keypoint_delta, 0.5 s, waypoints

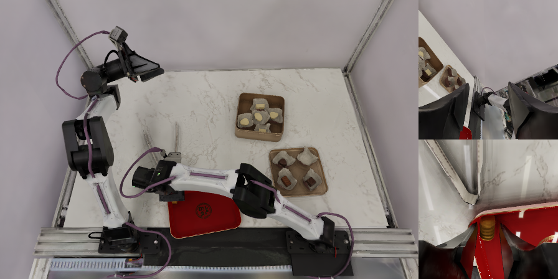R -154 946 313, 0 94 34, 100 0 1, 29. L -179 616 603, 95 -18 25, -3 -87 -50, 51. Camera 969, -3 87 49, 100 3 0

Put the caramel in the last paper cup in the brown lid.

R501498500515500500481500499 L500500500500496498500504502
